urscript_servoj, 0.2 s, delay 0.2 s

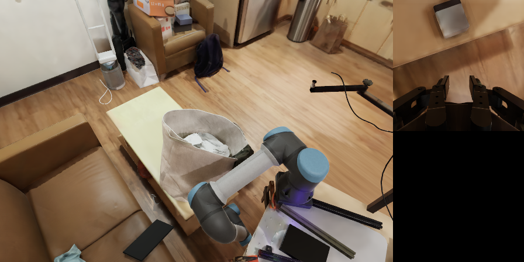R joints -321 -205 -91 17 80 100, 322 33 -567, -2 -24 -97, -87 -48 13, 32. Camera 347 519 1032, 11 -61 -79, -98 -18 0
servoj([-5.6045, -3.5818, -1.5874, 0.2901, 1.3948, 1.7483])
rq_move(159)

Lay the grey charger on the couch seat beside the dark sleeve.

servoj([-5.5656, -3.6990, -1.5427, 0.4939, 1.0631, 1.6391])
rq_move(158)
